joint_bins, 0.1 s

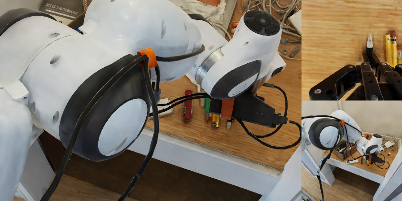R joints -10 47 -12 -97 13 143 -38, 625 -242 13, 0 0 -100, -17 99 0, 10. Camera 85 -266 930, 46 21 -86, 41 -91 0

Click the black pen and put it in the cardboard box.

130 120 127 123 126 125 127 0
